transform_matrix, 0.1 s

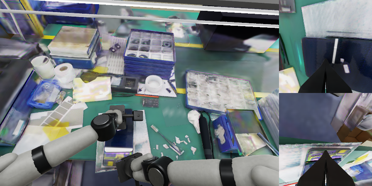R 321 -33 24, 22 36 -91, -34 90 27, 0. L 510 -18 30, 26 -15 -96, -97 -1 -26, 0. Camera 254 -65 653, 55 -6 -84, -4 -100 4
right matrix: -0.914 -0.338 0.223 0.321 -0.246 0.902 0.355 -0.033 -0.321 0.270 -0.908 0.024; gripper: 0.000
left matrix: -0.033 -0.966 0.256 0.510 -0.989 -0.006 -0.150 -0.018 0.146 -0.258 -0.955 0.030; gripper: 0.000

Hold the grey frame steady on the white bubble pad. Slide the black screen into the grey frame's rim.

right matrix: -0.915 -0.335 0.226 0.321 -0.249 0.908 0.337 -0.036 -0.318 0.252 -0.914 0.020
left matrix: -0.031 -0.969 0.246 0.501 -0.990 -0.005 -0.144 -0.017 0.141 -0.248 -0.958 0.026
